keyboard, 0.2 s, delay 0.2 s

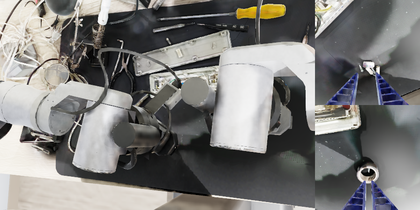R -36 645 29, 0 100 0, 100 0 -8, 11. L -248 653 7, 1 100 1, 82 -1 -58, 33. Camera 696, -38 92 11, 92 38 0

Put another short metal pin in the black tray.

R> x1 L> f1
